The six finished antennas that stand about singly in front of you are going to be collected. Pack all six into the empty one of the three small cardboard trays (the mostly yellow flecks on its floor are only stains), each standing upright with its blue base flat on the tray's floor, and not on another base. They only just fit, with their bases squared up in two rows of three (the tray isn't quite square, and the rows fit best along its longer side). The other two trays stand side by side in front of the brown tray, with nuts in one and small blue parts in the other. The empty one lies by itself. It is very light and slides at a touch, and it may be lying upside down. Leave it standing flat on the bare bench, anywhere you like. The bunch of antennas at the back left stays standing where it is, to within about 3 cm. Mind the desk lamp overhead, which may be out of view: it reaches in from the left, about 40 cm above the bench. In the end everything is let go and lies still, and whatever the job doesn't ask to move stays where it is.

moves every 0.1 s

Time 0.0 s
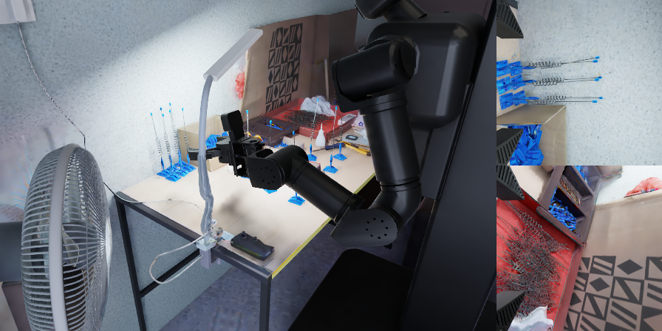C528 R585620628421558521525499597108e672602540 L462620507431524568571502571108e571614407

L511501490498505498488
L523502480496510496488
L520499477495509497490e495482459
L521499478495510497482e493479458
L524501476494512497486
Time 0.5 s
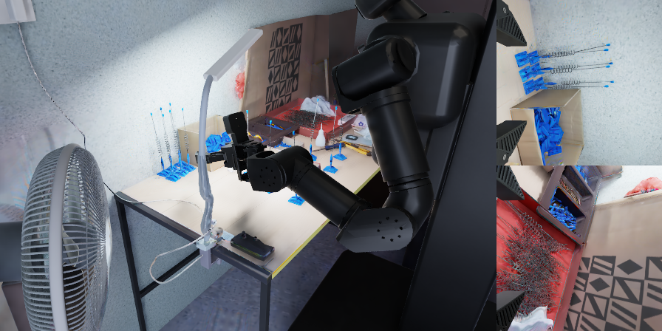C528 R585620628421558521525499597108e672602540 L472621498446533577582500557091e571607393

L521501478494509497490
L521500478494509497483
L525499477494512497487
L520500478494510498490
L522501480494509498486
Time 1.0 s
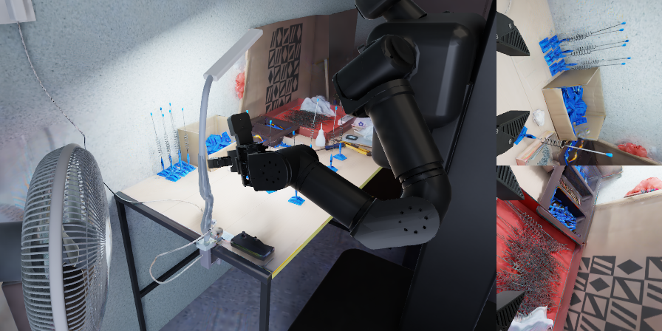C528 R585620628421558521525499597108e672602540 L484622487463544582591500541071e572597380

L527501479494511498489
L523501482494510498491
L524501484493510499491
L531500485493512499493
L527501487494510499495
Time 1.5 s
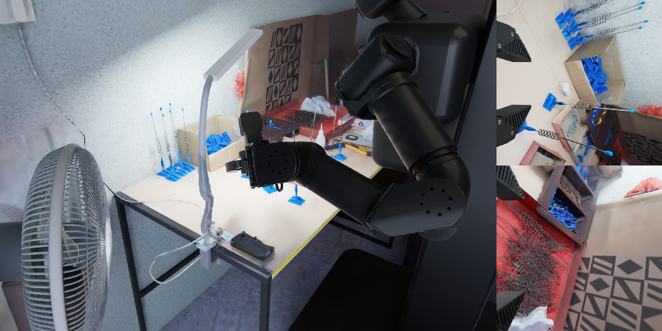C528 R585620628421558521525499597108e672602540 L498623478481555582598500522058e574586371

L527501488494510499494
L532501488493511499495
L529501489493510500500
L530501489493511500495
L531501489493511500500
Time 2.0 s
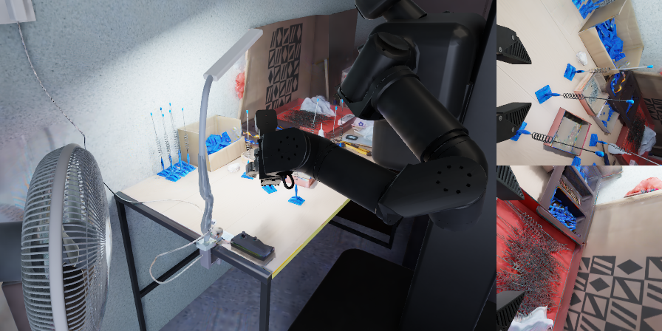C528 R585620628421558521525499597108e672602540 L513625471497565576600500504051e576575366

L528501490494510500500
L517500494497506500500
L513500495497505500495e499485494
L515500495497505501495e498483494
L515500496497505501500
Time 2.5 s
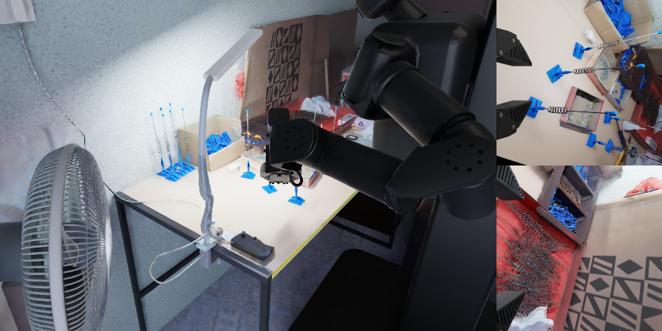C528 R585620628421558521525499597108e672602540 L522625467505570572600500493046e577567363

L512500496497504500500
L510499498498504500500
L508499498499504501500
L508499498499503501500
L508500498498503500500
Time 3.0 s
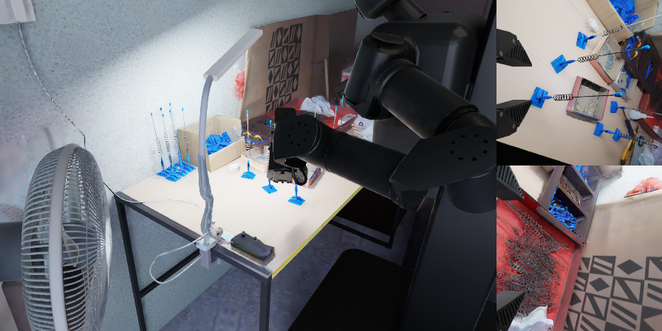C528 R585620628421558521525499597108e672602540 L526625465508572569599500487046e577564362

L508499498498503500500
L506499499
L503499500
Le497495498
Le496496498
